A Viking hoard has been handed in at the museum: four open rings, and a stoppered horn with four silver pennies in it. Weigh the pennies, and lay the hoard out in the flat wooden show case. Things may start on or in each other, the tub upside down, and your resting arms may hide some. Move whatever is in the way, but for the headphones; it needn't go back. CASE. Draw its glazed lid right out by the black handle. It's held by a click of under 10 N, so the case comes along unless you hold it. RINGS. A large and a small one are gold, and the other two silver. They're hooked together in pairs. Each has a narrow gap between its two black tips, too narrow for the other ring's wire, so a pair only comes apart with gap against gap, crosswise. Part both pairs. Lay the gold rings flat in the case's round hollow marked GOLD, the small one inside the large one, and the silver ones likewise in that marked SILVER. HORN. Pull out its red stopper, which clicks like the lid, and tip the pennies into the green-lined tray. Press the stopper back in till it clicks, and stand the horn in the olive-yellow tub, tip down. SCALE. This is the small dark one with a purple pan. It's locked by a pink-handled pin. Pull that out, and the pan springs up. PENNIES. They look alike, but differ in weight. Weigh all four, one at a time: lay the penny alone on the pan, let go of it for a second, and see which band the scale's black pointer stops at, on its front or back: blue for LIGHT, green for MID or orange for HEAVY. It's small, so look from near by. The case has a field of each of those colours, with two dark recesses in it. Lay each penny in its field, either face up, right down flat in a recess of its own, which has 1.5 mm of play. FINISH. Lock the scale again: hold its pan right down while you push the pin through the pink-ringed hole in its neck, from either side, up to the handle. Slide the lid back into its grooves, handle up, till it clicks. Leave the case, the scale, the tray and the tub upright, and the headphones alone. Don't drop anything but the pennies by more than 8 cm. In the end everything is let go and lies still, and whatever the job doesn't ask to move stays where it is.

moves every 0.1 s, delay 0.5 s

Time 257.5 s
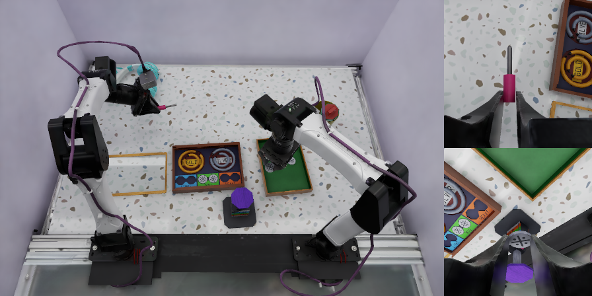C561 R541700348512598516577501436029 L455706403583551522527498404014

R476504474492496503490
R478505478493498502490
R477505478494499501490
R480505479494499501490
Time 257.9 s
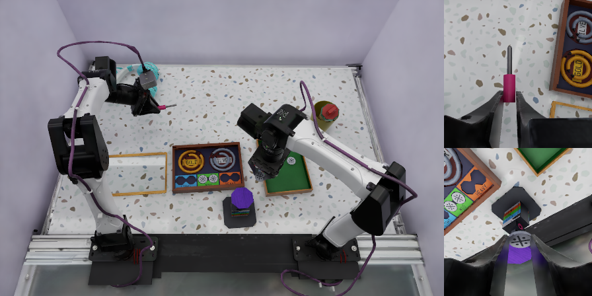C561 R533698340507599513582502443029 L455706403583551522527498404014

R487509486495501501490
R492513491495501500490
R494516493496501500490
R495519493496501500490
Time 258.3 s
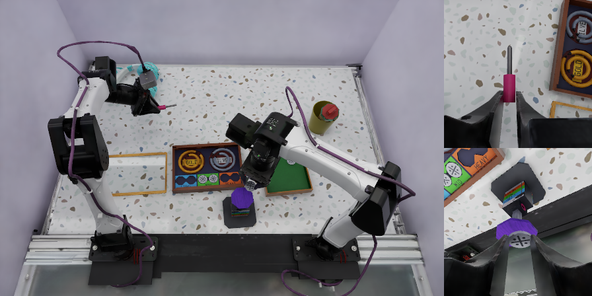C561 R526698333502599510586503449029 L455706403583551522527498404014

R496520493495501499490
R497519494495501500490
R496518495496501500490
R497520494496501500490
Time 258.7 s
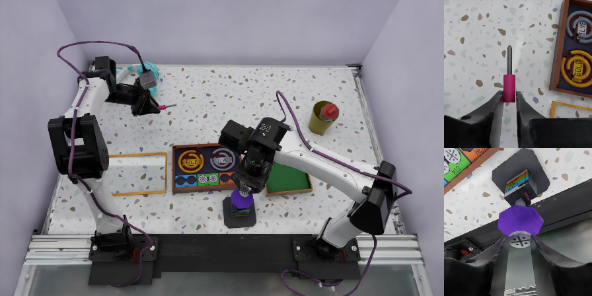C561 R522698330501600509587504451029 L455706403583551522527498404014

R497517494496501500490
R497514495496501500490
R497511495496501500490
R498510494496501500490
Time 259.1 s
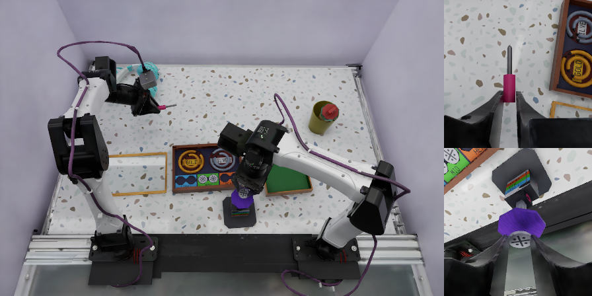C561 R522700329501600509587504451029 L455706403583551522527498404014

R499510494496500499490
R499510494496500499490
R499509494496500499517
R499507496497500499517
